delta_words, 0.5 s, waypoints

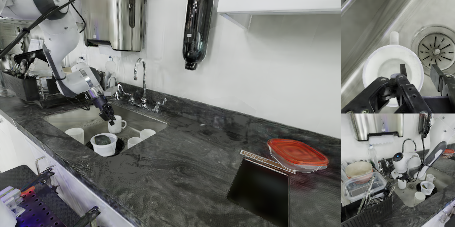R -295 426 885, 48 88 2, 3 0 -100, 37. Camera 360, 3 37 93, 100 -8 0

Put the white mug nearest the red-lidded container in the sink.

R left 24 up 43 near 7 tipaway 0 close 1
